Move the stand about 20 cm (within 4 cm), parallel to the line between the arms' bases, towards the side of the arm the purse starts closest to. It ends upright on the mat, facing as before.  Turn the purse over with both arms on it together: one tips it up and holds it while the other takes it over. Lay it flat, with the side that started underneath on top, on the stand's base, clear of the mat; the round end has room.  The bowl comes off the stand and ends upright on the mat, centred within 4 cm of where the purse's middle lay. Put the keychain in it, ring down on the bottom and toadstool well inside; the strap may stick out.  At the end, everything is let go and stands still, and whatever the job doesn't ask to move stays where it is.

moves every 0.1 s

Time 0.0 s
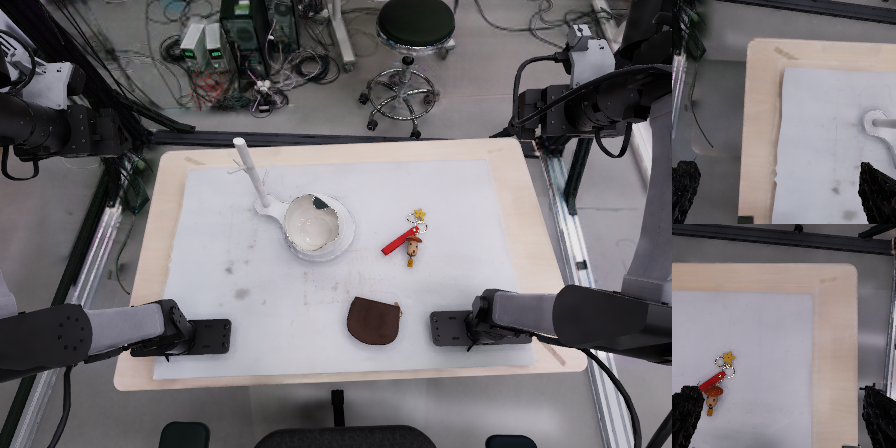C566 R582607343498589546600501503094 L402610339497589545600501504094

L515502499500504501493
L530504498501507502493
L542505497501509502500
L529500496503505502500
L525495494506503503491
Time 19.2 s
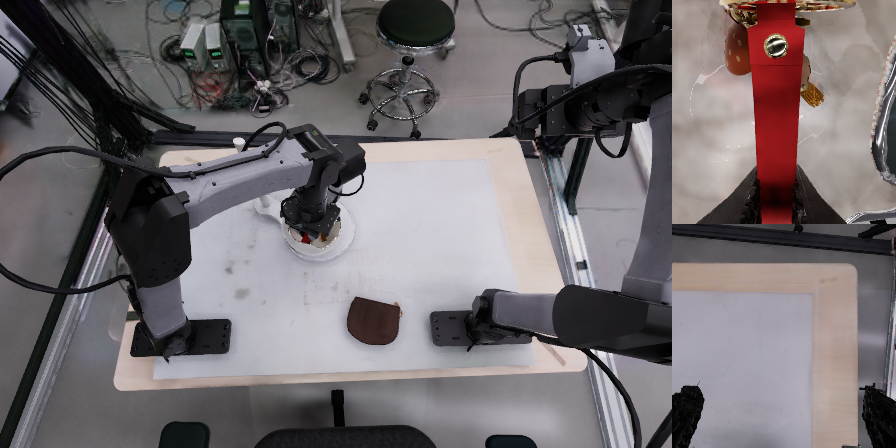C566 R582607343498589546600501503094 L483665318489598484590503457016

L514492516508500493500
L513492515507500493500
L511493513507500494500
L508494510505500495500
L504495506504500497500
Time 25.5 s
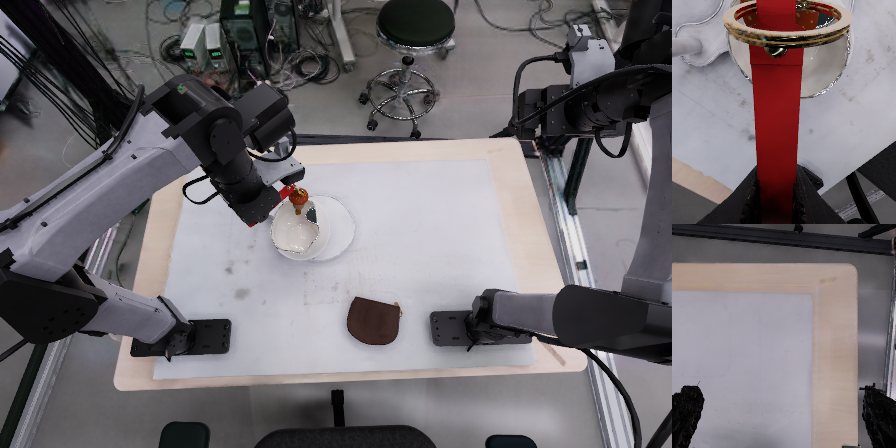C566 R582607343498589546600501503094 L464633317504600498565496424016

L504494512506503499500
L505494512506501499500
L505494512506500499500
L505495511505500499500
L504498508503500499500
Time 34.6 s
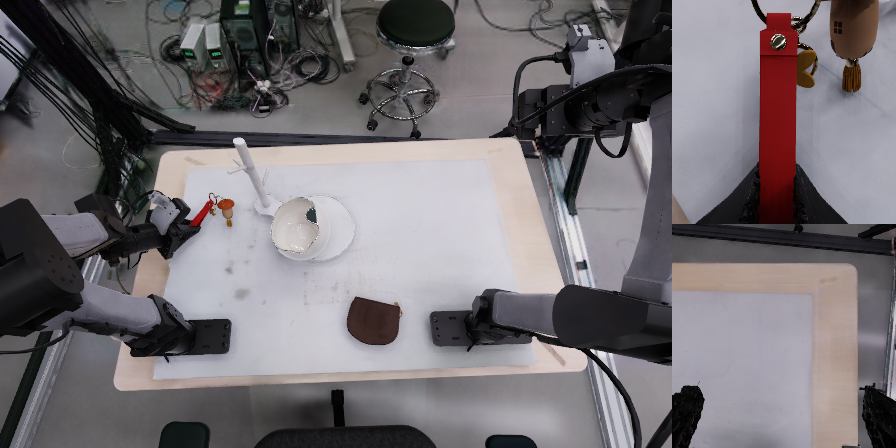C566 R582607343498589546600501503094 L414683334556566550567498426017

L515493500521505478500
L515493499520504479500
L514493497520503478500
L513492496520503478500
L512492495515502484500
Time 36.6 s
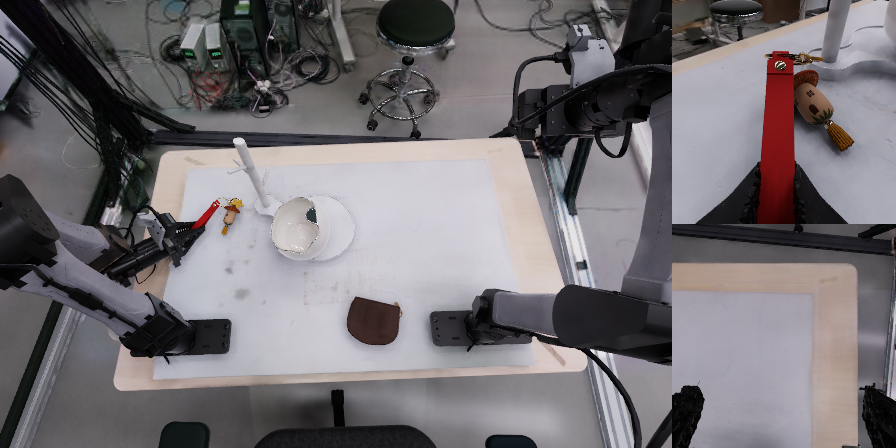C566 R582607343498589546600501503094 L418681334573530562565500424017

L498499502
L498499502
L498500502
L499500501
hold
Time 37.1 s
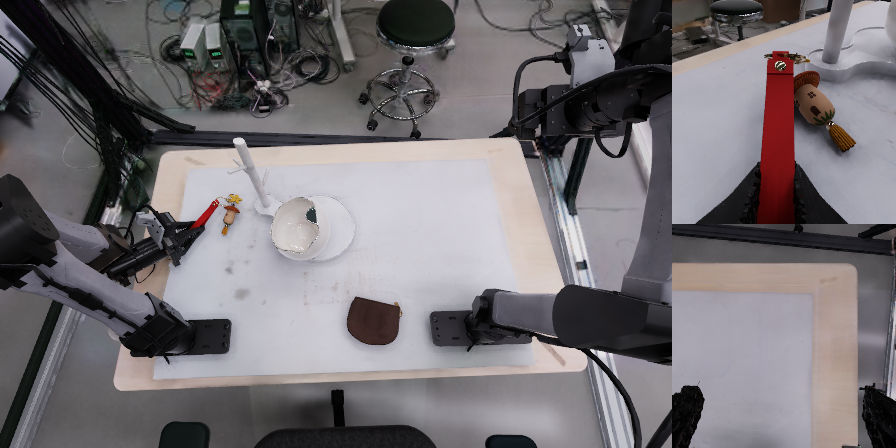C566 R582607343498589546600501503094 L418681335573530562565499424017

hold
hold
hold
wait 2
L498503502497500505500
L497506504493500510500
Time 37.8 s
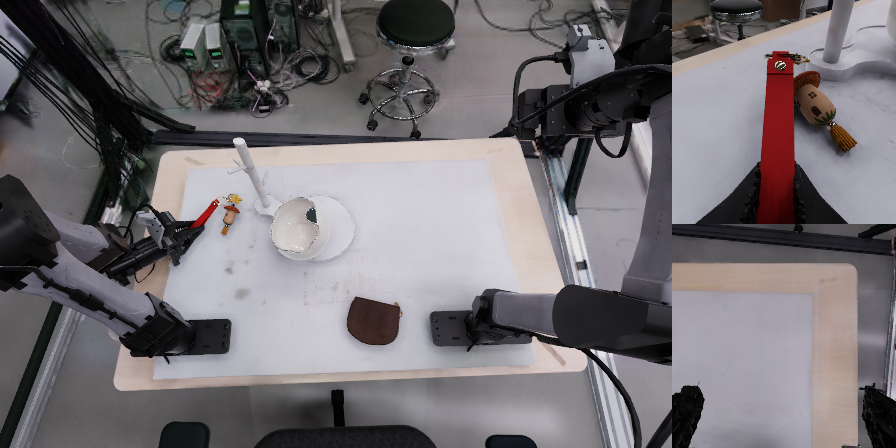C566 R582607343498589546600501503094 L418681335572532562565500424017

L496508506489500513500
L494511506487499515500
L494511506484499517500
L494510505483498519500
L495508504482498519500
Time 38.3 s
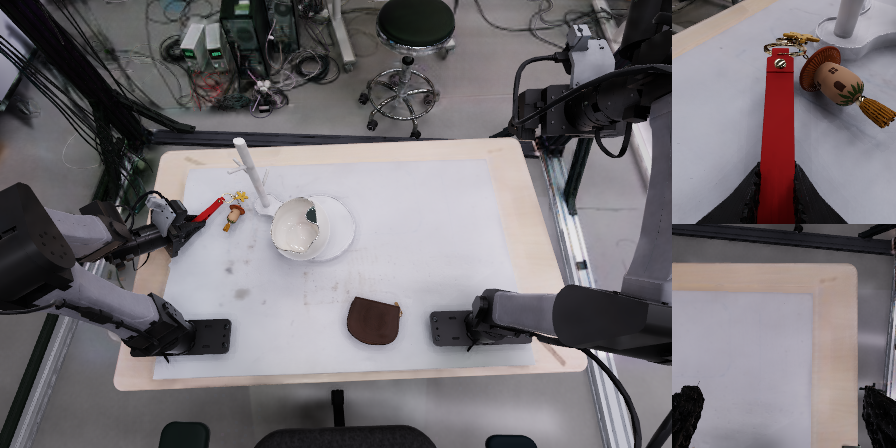C566 R582607343498589546600501503094 L418681338565553554562503422017

L496509502482497517500
L500509507484496512500
L504509512488496509500
L505507516492496506500
L503504519496495504500
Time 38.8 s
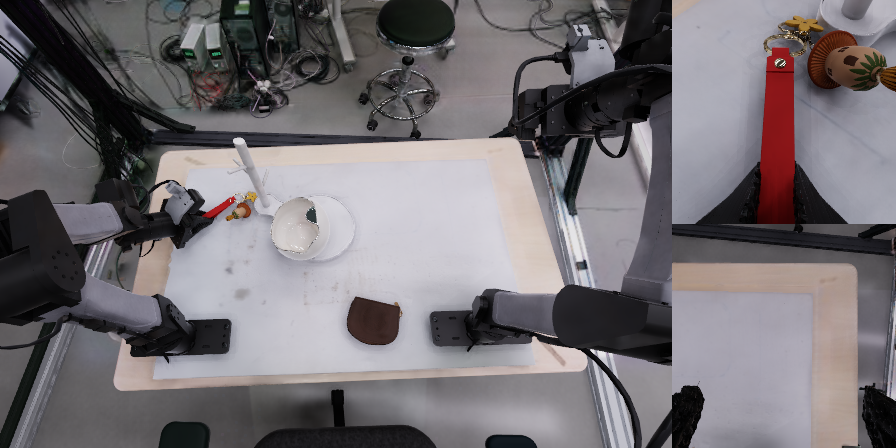C566 R582607343498589546600501503094 L421683340559568544561498421017

L500502521499495503500
L497502519501496503500
L497502519502497503500
L497503518502498503500
L498503518502498502500
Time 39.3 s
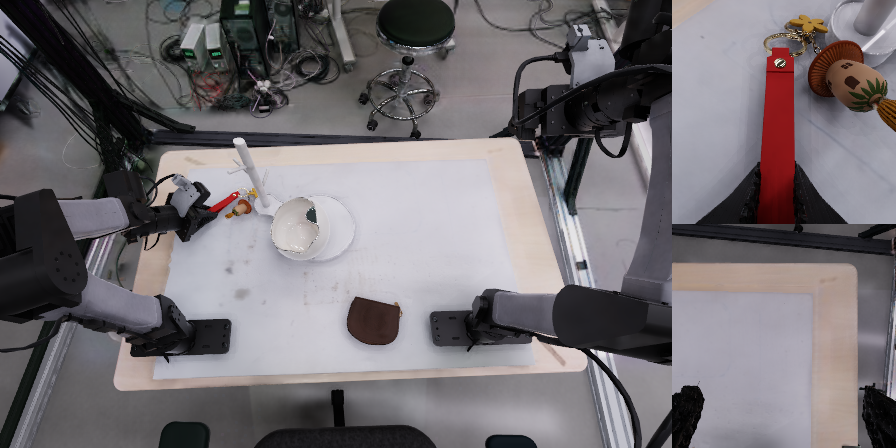C566 R582607343498589546600501503094 L424682343557570543563496423017

L498504518503498502500
L499504518503498502500
L499504518503499502500
L497504516503499503500
L495504514503499503500
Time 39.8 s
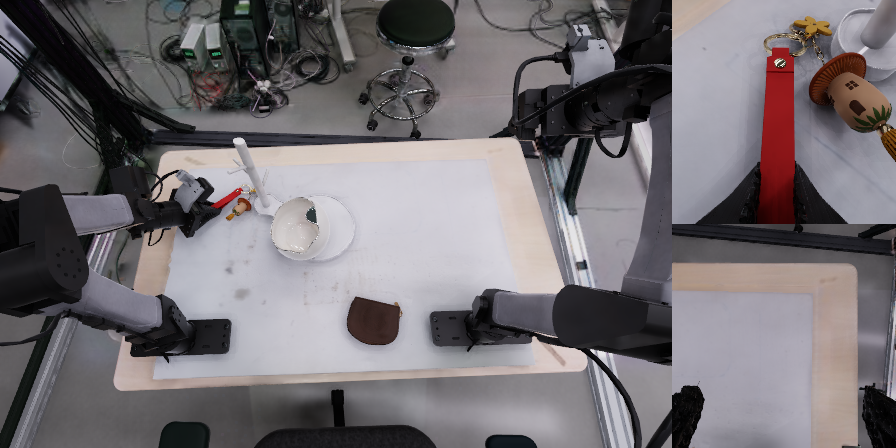C566 R582607343498589546600501503094 L425683345557570543564496423017

L495504512503499503500
L495504511503499502500
L495504511503499502500
L495504511503499502500
L495503510503499502500
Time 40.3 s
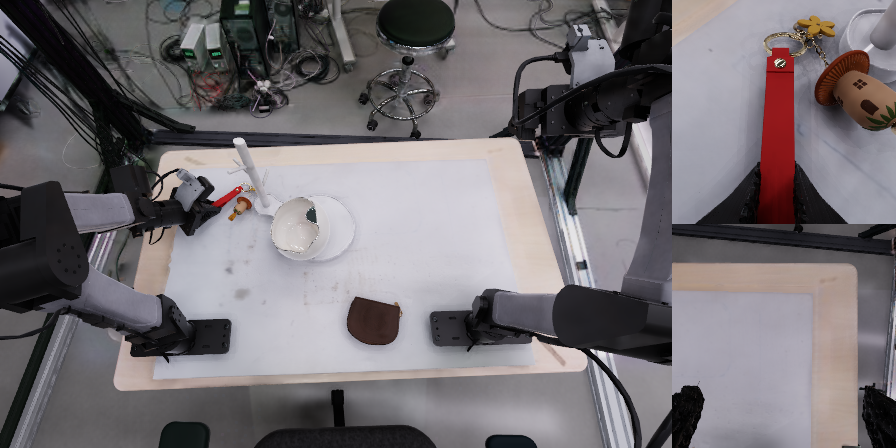C566 R582607343498589546600501503094 L425683347556570544564497423017

L496502507
L497502503
L498502501
L499502499
L500502498
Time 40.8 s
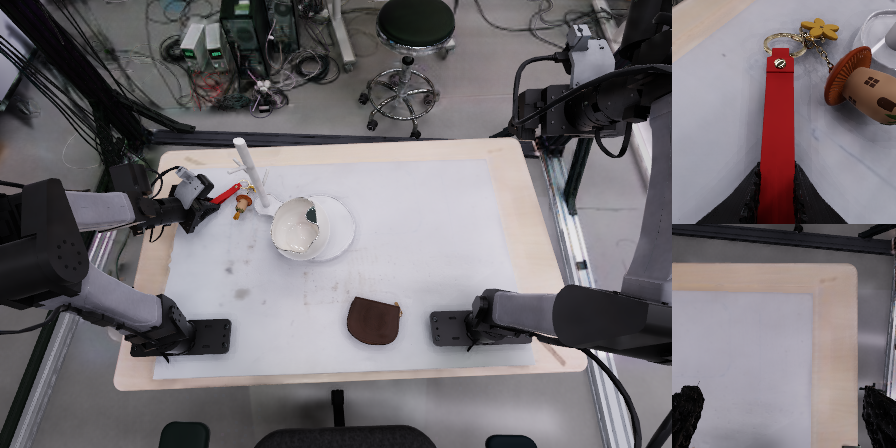C566 R582607343498589546600501503094 L424683349555570546564500423017

L500501498
L500502498
L500502498
L500501498
L500501498
L500501498
L500501498
L504501502498500500504
L507501506
L511501510
L513501511
L509485510
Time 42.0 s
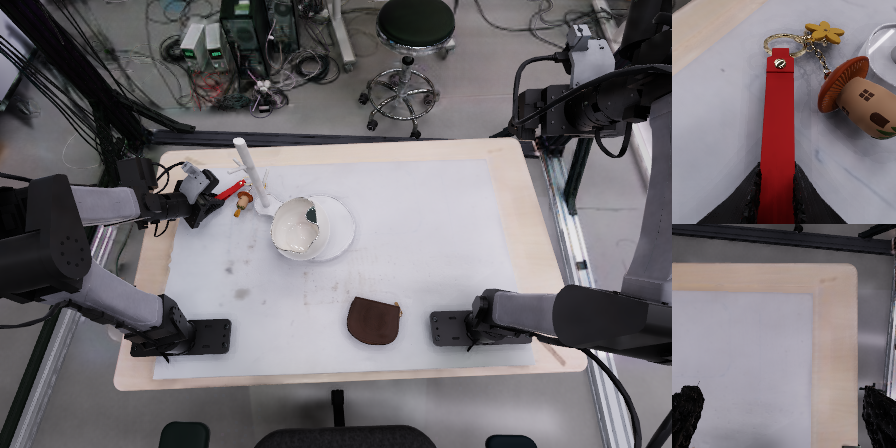C566 R582607343498589546600501503094 L427683352555570545564499423016

L505469508
L498453508
L494440509
L484434506
L476435500
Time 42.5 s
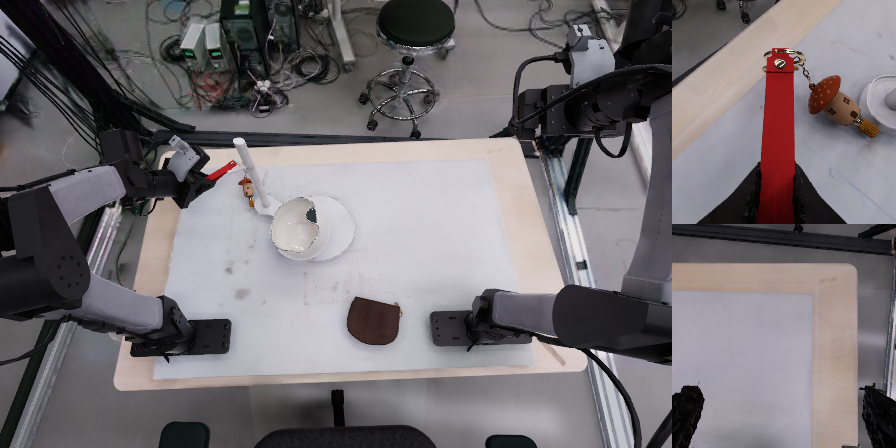C566 R582607343498589546600501503094 L423668358552572546566500425016

L474440483500504499500
L481443468500508498500
L495453453500511498500
L504461447500513497500
L509466444500514497500
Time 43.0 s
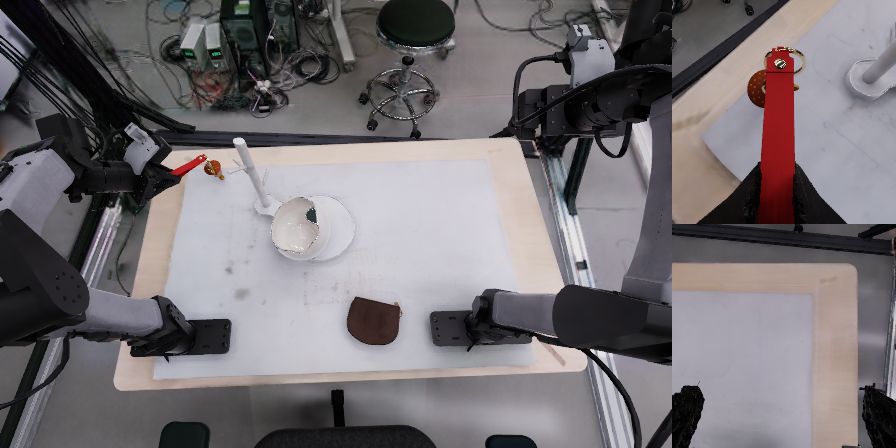C566 R582607343498589546600501503094 L412653349551575542564499424016

L511472459502511497500
L511470461503511498500
L511469460503511498500
L509466455503510499500
L515463454502510500500
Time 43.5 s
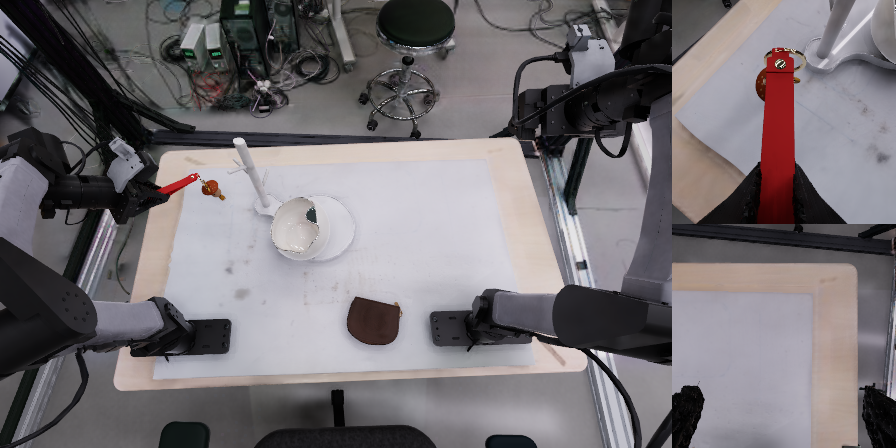C566 R582607343498589546600501503094 L412648336553577536558498419016

L523463453501510501500
L527466455500509502500
L530469456498507503500
L534471457497505504500
L537471459496504504500
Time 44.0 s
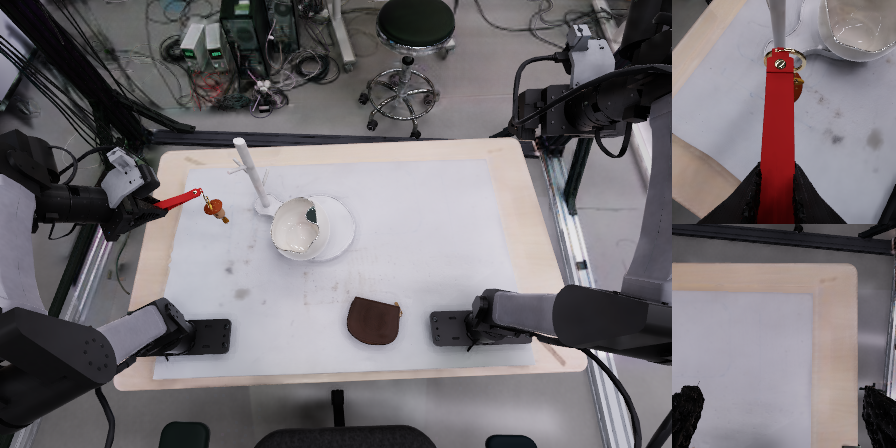C566 R582607343498589546600501503094 L418638323551580532551502414016

L538472461494501505500
L538473464491499505500
L538475465490497506500
L536477469490492507500
L534477473490488508500
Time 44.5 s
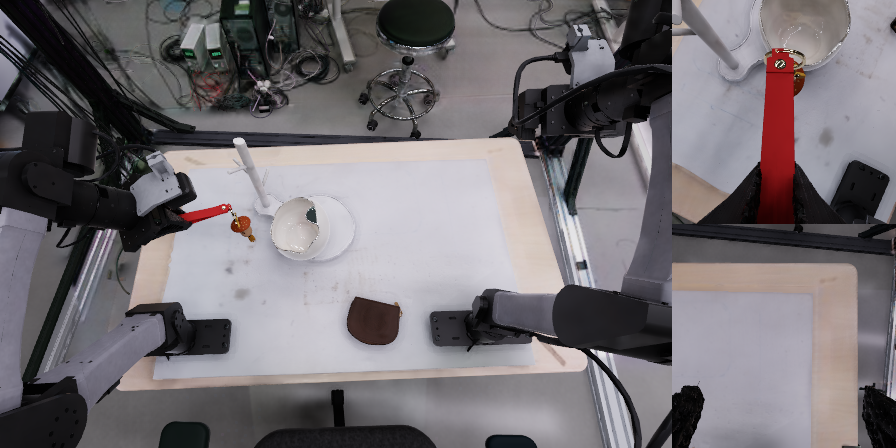C566 R582607343498589546600501503094 L437627311543588520542500409016

L524481480492485507500
L522483490495479505500
L524486497496476504500
L528486501498477503500
L520486506501479501500
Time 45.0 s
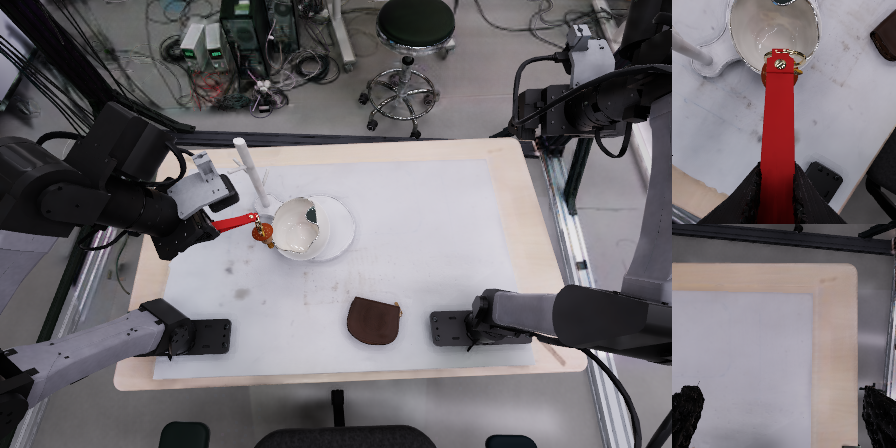C566 R582607343498589546600501503094 L450623305531594516552497415016

L516487511503480500500
L515487513503482499500
L517487513504486499500
L515488512504488498500
L512488510504490498500
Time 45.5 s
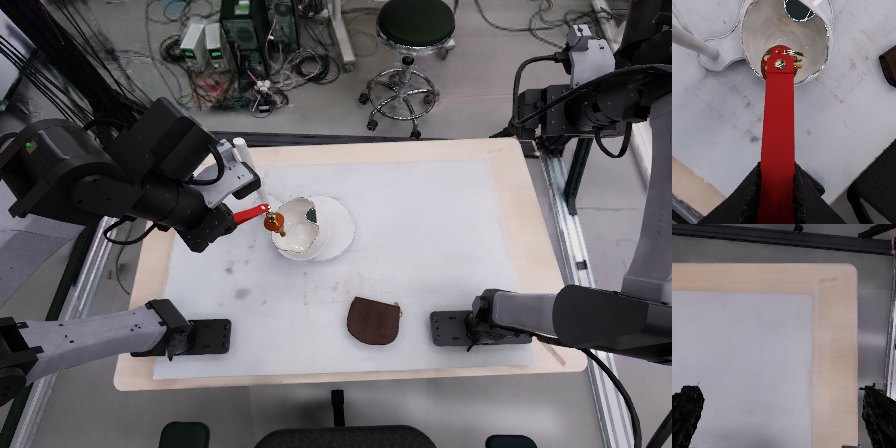C566 R582607343498589546600501503094 L456622308523596518566498425016

L511487509504492497500
L510488507504494497500
L509489506504495498500
L509490505504495498500
L508490505503496498500
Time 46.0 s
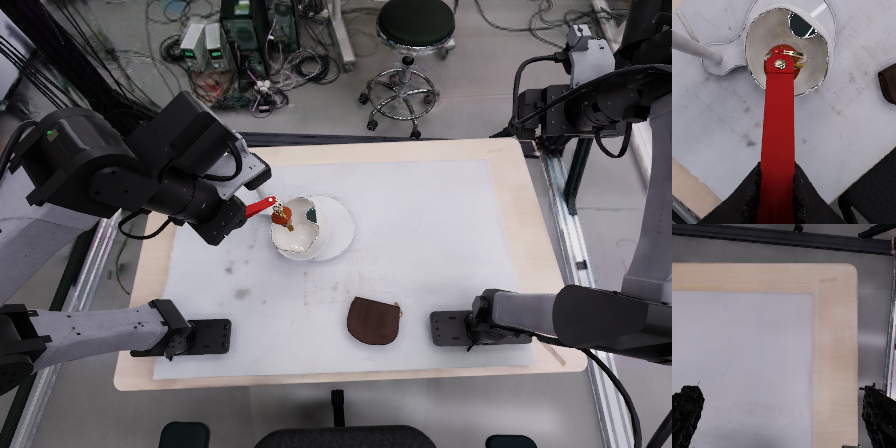C566 R582607343498589546600501503094 L460621309521596520571499429016

L504491504503497498500
L502491503504498498500
L500491501504499498500
L500492501504500497500
L500492501504500497500
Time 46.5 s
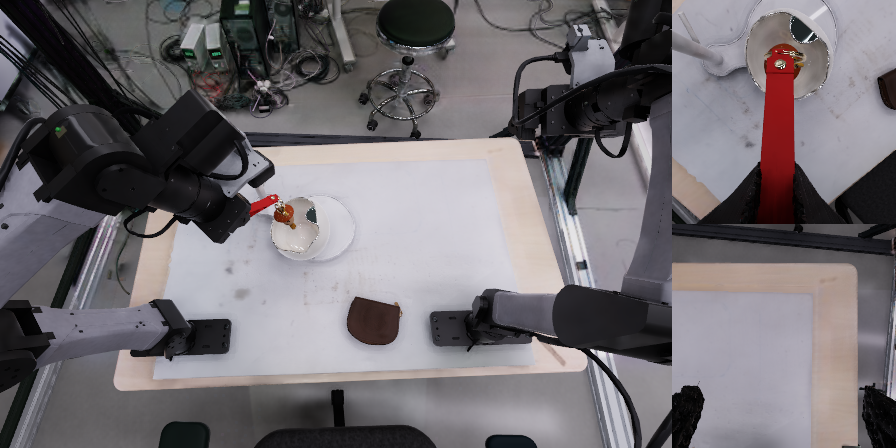C566 R582607343498589546600501503094 L461620310520596520572499431016

L500492501504500497500
L500492501503500497500
L500492501503500497500
L500493500503500497500
L499495500
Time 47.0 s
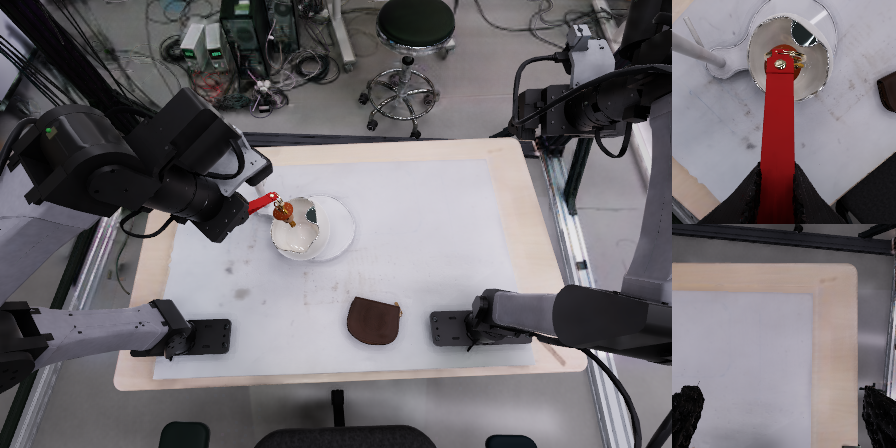C566 R582607343498589546600501503094 L460619310522595522573499431016

L500497500
L501499501
L502500502
L502500502
L502501501
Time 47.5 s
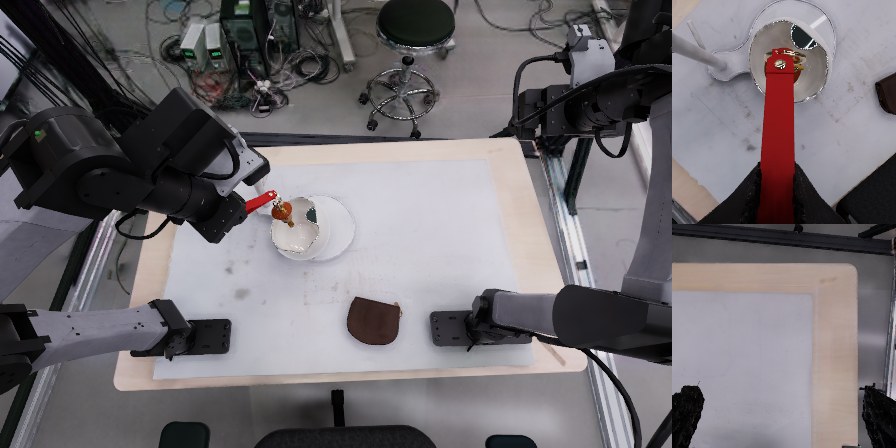C566 R582607343498589546600501503094 L460618310523595523573499431016

hold
hold
hold
hold
L502514508495501505500
L504526516491501509500
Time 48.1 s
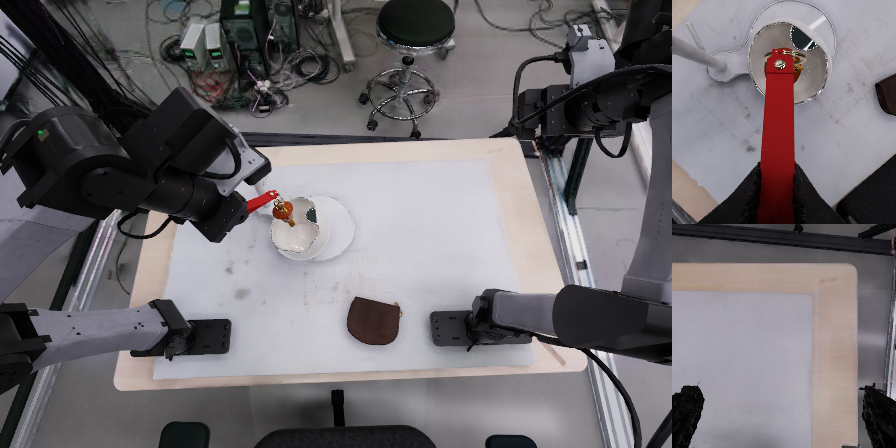C566 R582607343498589546600501503094 L461619311521595522573500431016

L505527515491501509500
L505531517490503510500
L505532517489504509500
L502528514490504508500
L501531509488503509500
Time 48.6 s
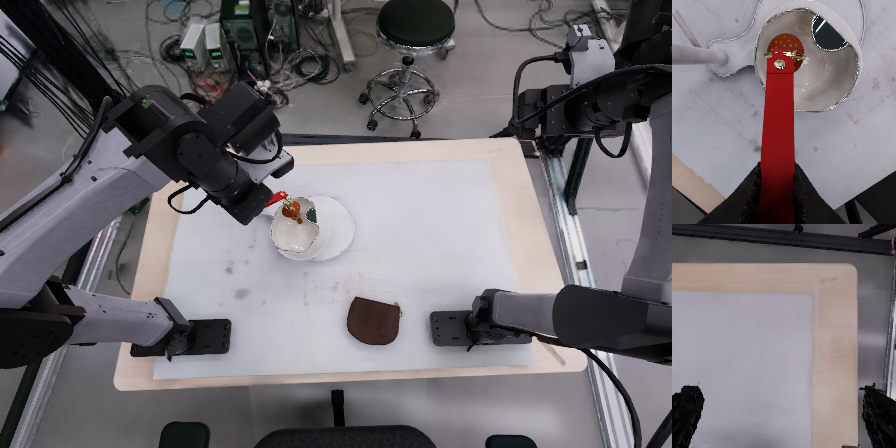C566 R582607343498589546600501503094 L463631319508599512573502431016

L499531503487504509500
L495535494485503511500
L491538486484502512500
L488538479483502512500
L486538475483502512500
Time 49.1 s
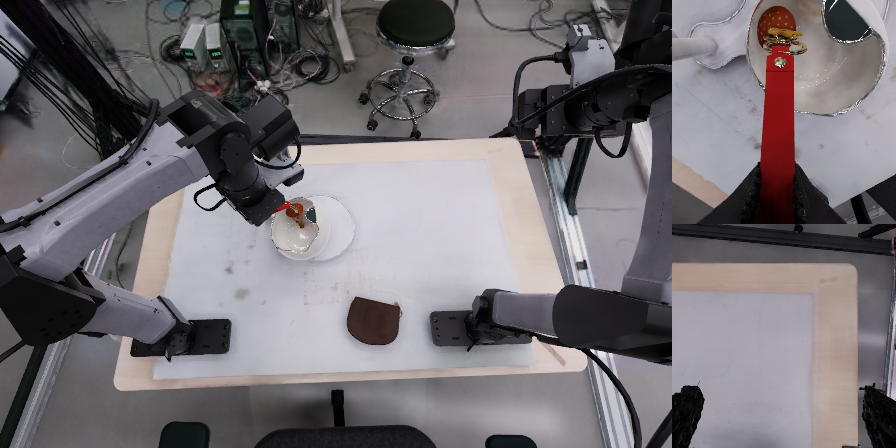C566 R582607343498589546600501503094 L463639320500600503572502430016

L494537475483501512500
L503533476484501511500
L512526478487500508500
L513521480488499507500
L511516483490498505500
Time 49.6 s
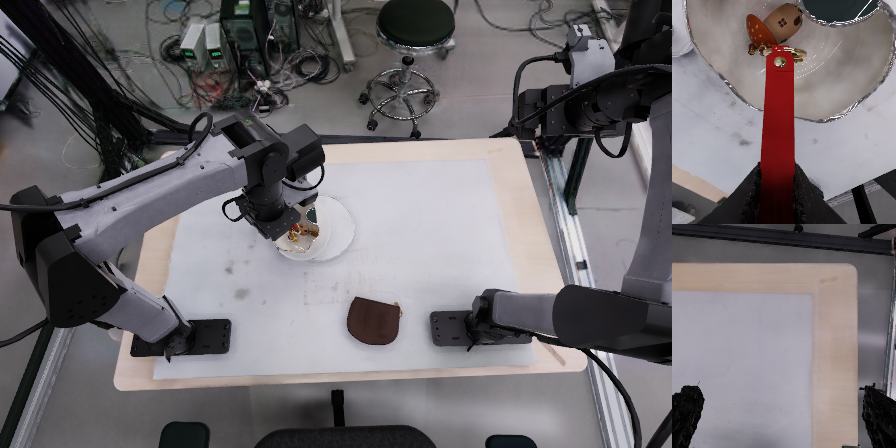C566 R582607343498589546600501503094 L467650315489599493570503428016

L506511486491498504500
L507509487491498503500
L508509487491499503500
L508509486491499503500
L508510484491500503500
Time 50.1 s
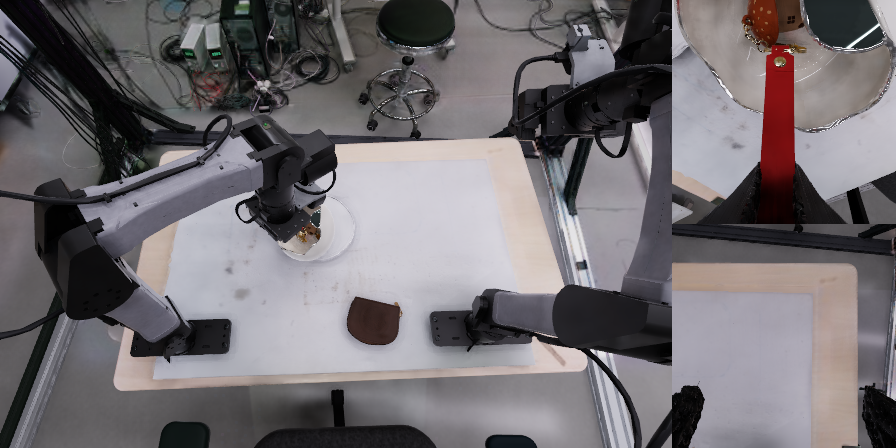C566 R582607343498589546600501503094 L470652314487599492571503429016

L507510484491500503500
L508510485491500502500
L506509486490500502500
L504508486490500502500
L502507486491500502500
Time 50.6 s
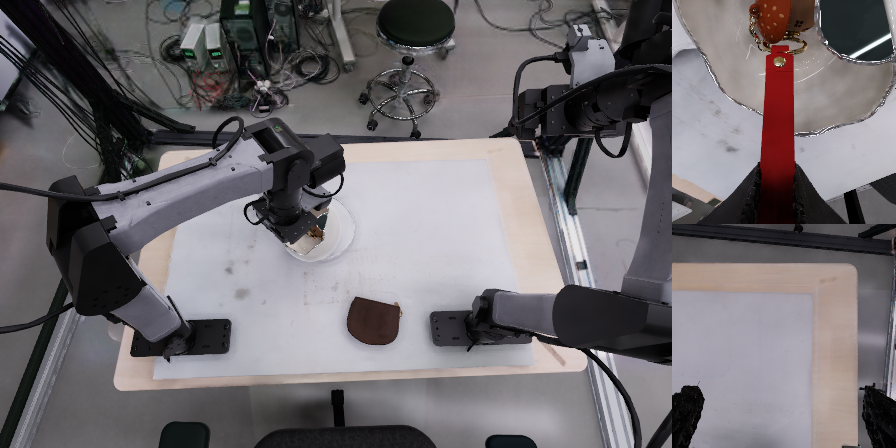C566 R582607343498589546600501503094 L472653314486599491571503430016

L501507486491500502500
L500507486491500502500
L500507486491500502500
L500506486491501502500
L499504488492501502500
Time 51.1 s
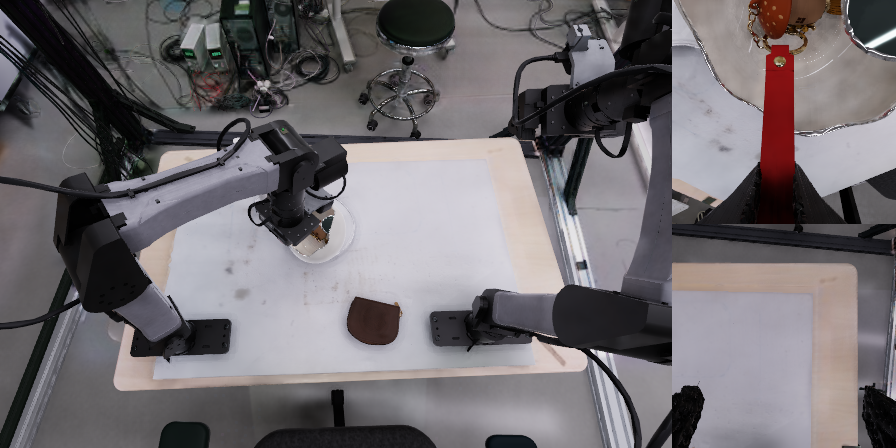C566 R582607343498589546600501503094 L473655312486598487571501430016

L497501491495501501500
L496499495497501501500
L496498498
L495498499
L496499500
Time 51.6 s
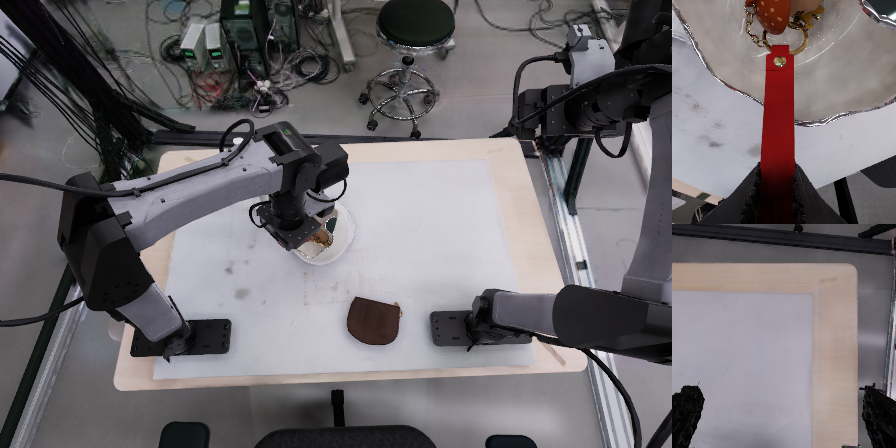C566 R582607343498589546600501503094 L473655310486597482571498430016

L496499501
L497499501
L497499501
L497499501
L497499501
L497499501
L497499501
L498499501
L498499501
L498499501
hold
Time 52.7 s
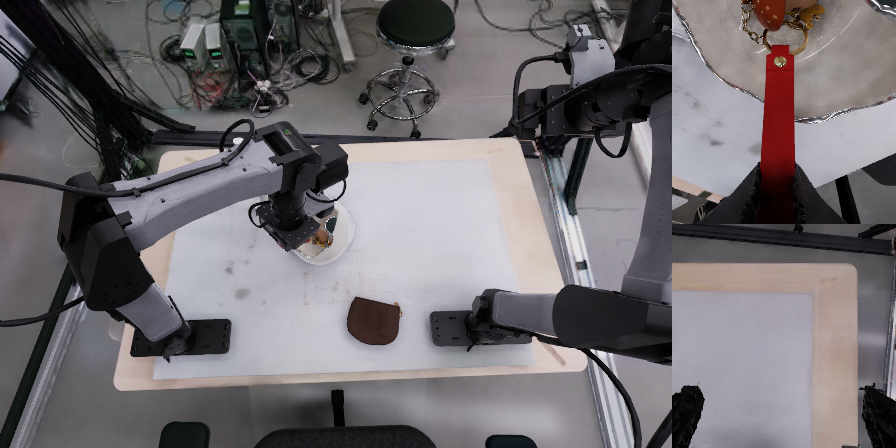C566 R582607343498589546600501503094 L473655310485597482571498429016

hold
hold
hold
hold
hold
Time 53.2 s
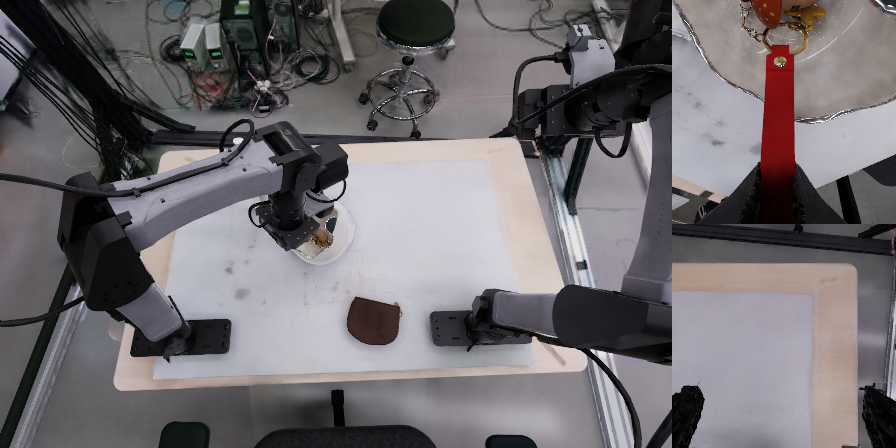C566 R582607343498589546600501503094 L473655310485597482571498429016

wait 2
L499500502501507500500
L499500504501515500500
L498501506501522499500
L499501507500526499500
L500502507500528499500
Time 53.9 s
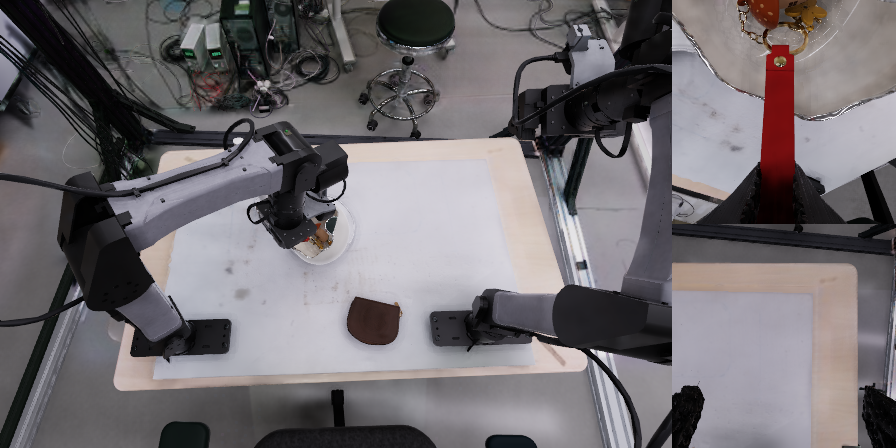C566 R582607343498589546600501503094 L471655312482597486557499418016

L502502507500529498500
L503503507500529498500
L505504508500529498500
L507505509500530498500
L509506510500531498500
